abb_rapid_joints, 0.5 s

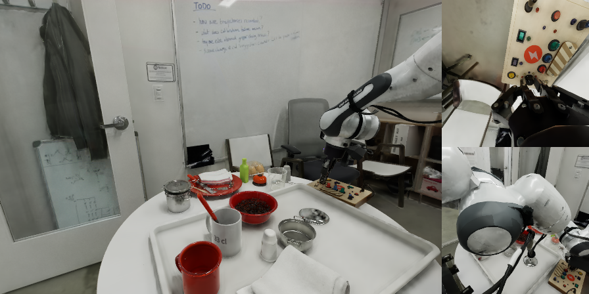R joints -33 83 11 -49 -2 138 -50, 715 -333 49, 18 8 -98, -33 94 2, 23. Camera 225 436 415, 85 -46 -25, -48 -88 -3
MoveAbsJ [-32.9,82.6,10.5,-49.2,-1.7,137.9,-50.2], vmax, fine, tool0;
g_MoveTo 23.5;

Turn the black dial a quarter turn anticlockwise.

MoveAbsJ [-33.2,84.0,11.0,-46.6,-3.2,136.7,-50.7], vmax, fine, tool0;
g_MoveTo 0.0;
